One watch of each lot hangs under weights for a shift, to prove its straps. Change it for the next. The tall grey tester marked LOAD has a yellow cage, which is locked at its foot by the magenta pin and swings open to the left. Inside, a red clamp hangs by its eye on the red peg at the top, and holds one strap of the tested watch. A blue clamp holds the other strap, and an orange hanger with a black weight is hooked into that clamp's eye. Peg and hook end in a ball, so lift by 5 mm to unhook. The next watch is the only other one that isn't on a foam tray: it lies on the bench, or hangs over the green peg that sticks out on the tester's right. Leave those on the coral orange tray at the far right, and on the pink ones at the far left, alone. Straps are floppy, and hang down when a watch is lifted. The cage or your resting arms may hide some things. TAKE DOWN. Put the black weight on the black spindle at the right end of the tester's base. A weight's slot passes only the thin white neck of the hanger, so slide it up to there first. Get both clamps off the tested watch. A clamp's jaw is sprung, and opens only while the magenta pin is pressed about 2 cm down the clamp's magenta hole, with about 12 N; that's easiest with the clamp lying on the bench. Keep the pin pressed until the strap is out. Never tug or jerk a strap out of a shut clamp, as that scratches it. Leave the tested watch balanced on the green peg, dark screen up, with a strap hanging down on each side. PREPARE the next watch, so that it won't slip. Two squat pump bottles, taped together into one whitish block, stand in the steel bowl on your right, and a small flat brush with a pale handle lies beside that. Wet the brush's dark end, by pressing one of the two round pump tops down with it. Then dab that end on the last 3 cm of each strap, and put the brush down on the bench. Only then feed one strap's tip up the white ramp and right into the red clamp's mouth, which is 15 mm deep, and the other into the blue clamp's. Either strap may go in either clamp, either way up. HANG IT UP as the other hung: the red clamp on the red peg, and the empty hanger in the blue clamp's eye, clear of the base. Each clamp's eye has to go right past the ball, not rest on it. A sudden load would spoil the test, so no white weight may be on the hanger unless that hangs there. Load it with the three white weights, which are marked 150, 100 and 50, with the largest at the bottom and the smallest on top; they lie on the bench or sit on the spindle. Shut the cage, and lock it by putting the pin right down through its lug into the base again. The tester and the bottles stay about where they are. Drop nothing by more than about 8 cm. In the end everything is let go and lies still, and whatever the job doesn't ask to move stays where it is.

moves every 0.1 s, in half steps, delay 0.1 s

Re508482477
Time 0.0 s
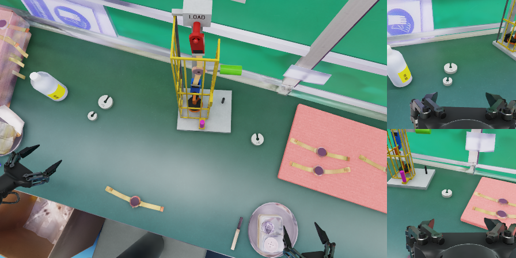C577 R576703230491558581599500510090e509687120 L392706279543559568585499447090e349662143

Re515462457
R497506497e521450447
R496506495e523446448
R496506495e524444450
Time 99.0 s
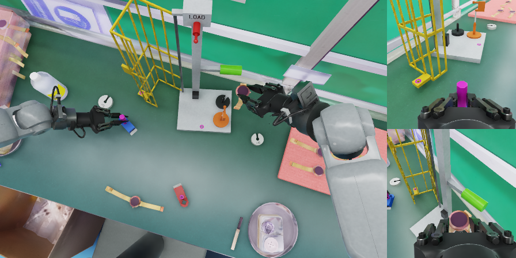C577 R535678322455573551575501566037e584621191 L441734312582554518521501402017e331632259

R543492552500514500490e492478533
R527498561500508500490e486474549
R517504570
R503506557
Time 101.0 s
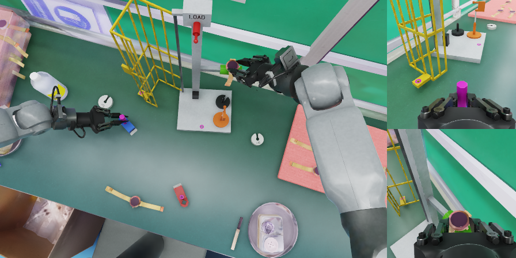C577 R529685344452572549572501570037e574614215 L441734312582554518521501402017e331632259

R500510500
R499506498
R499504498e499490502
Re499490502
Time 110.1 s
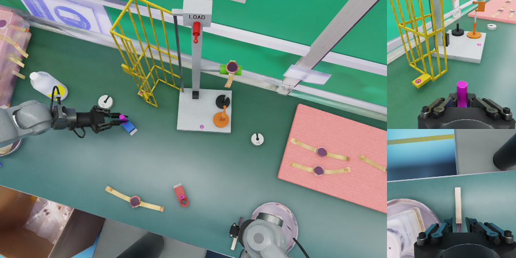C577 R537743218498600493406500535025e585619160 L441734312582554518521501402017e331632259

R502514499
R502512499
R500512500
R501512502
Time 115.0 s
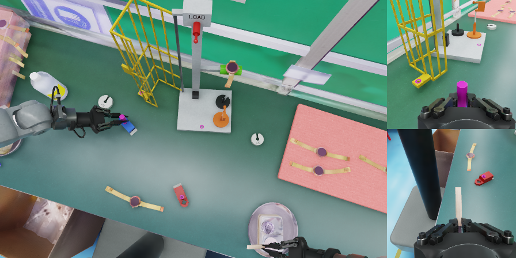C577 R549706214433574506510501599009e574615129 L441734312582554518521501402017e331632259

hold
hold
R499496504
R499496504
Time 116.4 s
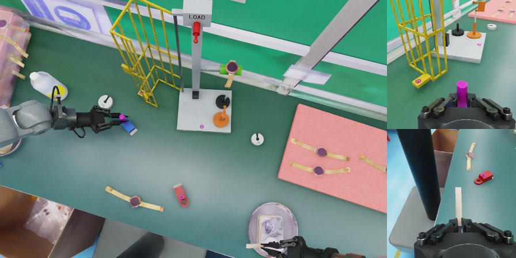C577 R549708214433574507511501599010e575613130 L441734312582554518521501402017e331632259

R501512496
R501512496
R501512498
R500500500
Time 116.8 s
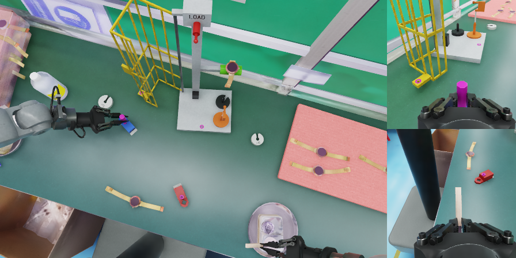C577 R548710214432573507511501599010e576611132 L441734312582554518521501402017e331632259

R500500500500500500491
hold
hold
R482472503
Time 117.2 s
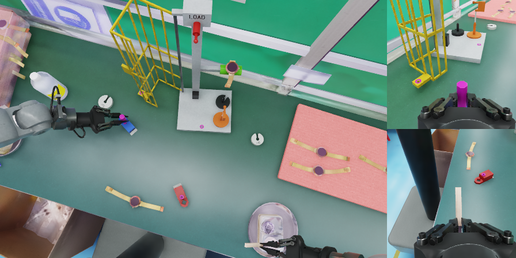C577 R548710214432573507511501599009e575611132 L441734312582554518521501402017e331632259

R467442507
R448464516
R439502521
R431520515
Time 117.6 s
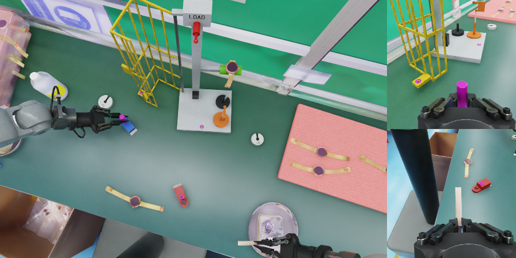C577 R543704217433574508511500599009e574611129 L441734312582554518521501402017e331632259

R428522511e512492522
R427522512e513494525
R428524509499498502491
R427522512
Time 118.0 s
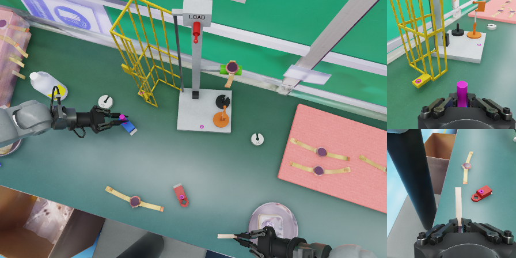C577 R528708221433574508512500599009e576610133 L441734312582554518521501402017e331632259

R427524512
R427522512
R427522512
R427522512499496504491
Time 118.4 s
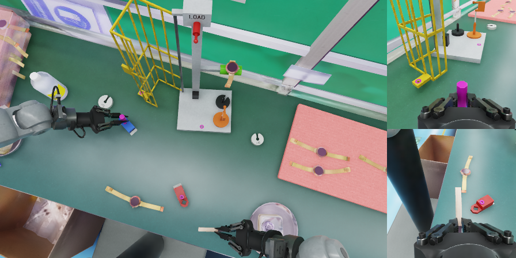C577 R514713225433573509512500599009e579613139 L441734312582554518521501402017e331632259

R427522512
R427524512
R425522512
R425520512
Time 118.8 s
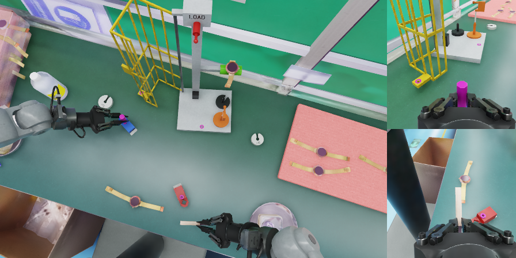C577 R502717228432573508512500599010e582616146 L441734312582554518521501402017e331632259

R425522512
R424522510
R430520509
R453512502
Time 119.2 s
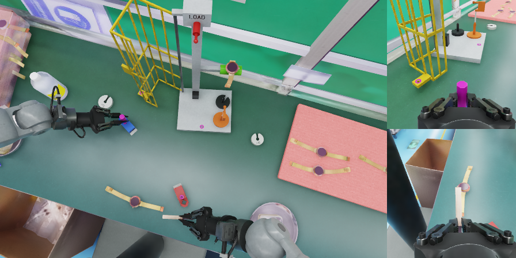C577 R487722232432572508512500599010e584623158 L441734312582554518521501402017e331632259

R461510502
R464512506
R463510502
R469508500
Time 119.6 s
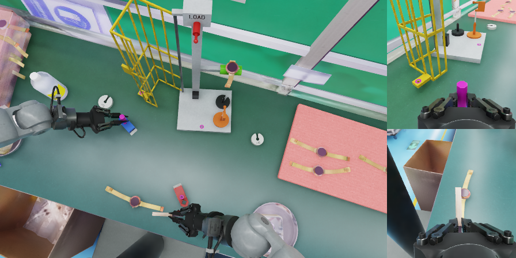C577 R480724234431572508511500599010e585627165 L441734312582554518521501402017e331632259

R475508501499500502491
R480506501
R485506500
R490506501
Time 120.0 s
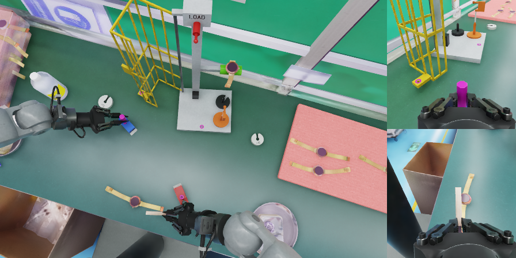C577 R475725235430571507511500599010e585629169 L441734312582554518521501402017e331632259

R490506501
R490506501
R490506501
R494504500
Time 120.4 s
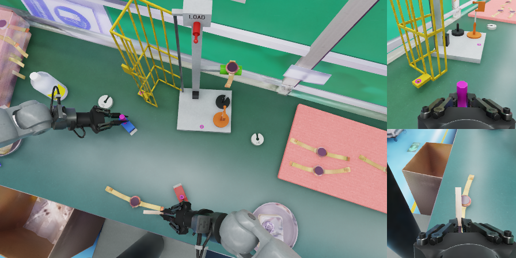C577 R473726235430571507511500599010e585630171 L441734312582554518521501402017e331632259

R498504499
hold
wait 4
R474510505
R455516510
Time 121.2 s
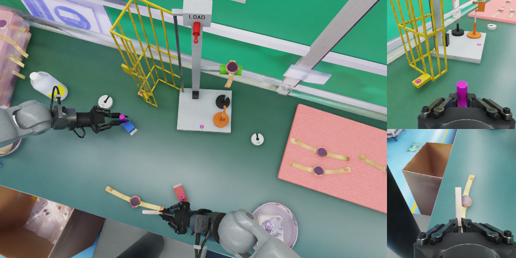C577 R472727236431572508511500599010e585632173 L441734312582554518521501402017e331632259

R445512505
R465508501
R477514500
R485520504
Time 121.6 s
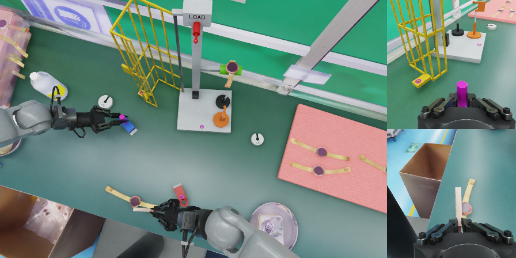C577 R464729237430571507511500599010e583636179 L441734312582554518521501402017e331632259

R484522502
R486518502
R489514499
R492510500
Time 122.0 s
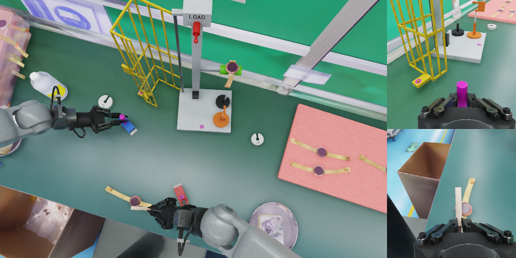C577 R462733238430571507511501599010e582639183 L441734312582554518521501402017e331632259

R494510502
R494510502
R494510500
R494510500
